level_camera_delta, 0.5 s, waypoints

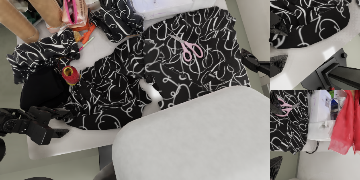R 378 636 264, -27 59 76, 94 -1 34, 92. L -245 800 13, 48 88 -5, -36 14 -92, 45. Camera 824, 0 98 18, 100 0 0

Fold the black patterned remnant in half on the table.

L500507501500500500499
